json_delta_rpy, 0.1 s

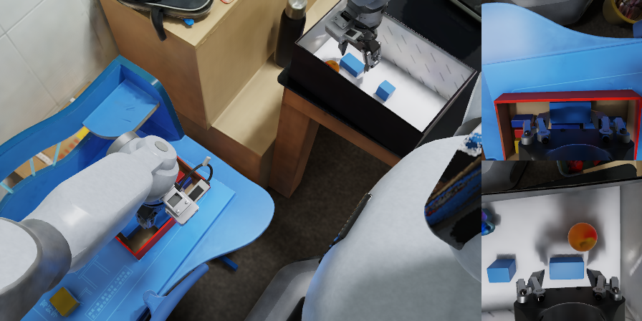R 288 -504 25, -3 -17 -99, 98 -21 0, 69. L 431 41 -11, 11 -2 -99, 11 99 -1, 63. Camera 126 184 912, 24 -33 -91, -81 -58 0

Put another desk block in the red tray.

{"right": {"position": {"x": 0.0, "y": -0.1, "z": -1.4}, "grip": 0.74}, "left": {"position": {"x": -0.4, "y": -0.2, "z": -2.6}, "rotation": {"roll": -0.2, "pitch": -0.2, "yaw": 0.1}, "grip": 0.64}}
